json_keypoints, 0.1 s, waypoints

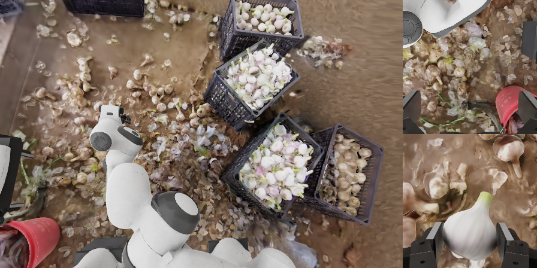R 638 238 124, 57 9 -82, -3 -99 -13, 45. L 325 266 630, -3 2 -100, -100 0 3, 85. Camera 307 -27 1067, 24 -14 -96, -4 -99 14
{"right": {"points": [569.9, 227.6, 222.1, 639.4, 270.0, 128.2, 637.4, 205.7, 120.1]}, "left": {"points": [328.7, 264.2, 749.5, 272.4, 266.4, 631.2, 377.3, 265.9, 627.9]}}

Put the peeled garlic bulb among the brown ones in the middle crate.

{"right": {"points": [576.1, 168.7, 260.8, 643.2, 187.8, 162.4, 641.4, 163.5, 159.6]}, "left": {"points": [328.0, 264.8, 749.7, 271.6, 266.5, 631.5, 376.5, 266.2, 628.0]}}
